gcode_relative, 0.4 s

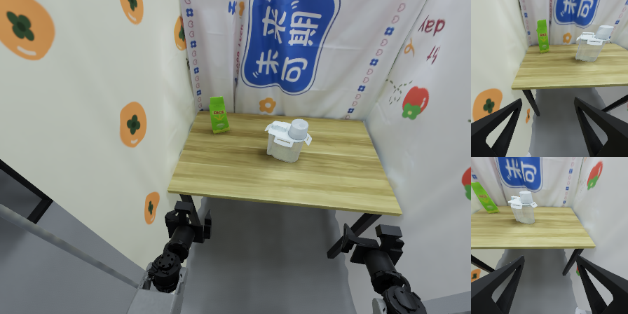R 451 -244 216, 94 0 -33, 0 -100 2, 89. L 441 256 194, 93 1 -37, 1 -100 -1, 89. Base. Head 10 49. Camera 152 68 815, 65 12 -75, 16 -99 -2

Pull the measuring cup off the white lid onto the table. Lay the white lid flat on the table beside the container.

M100 (base) 13.2 -2.3 -2.3
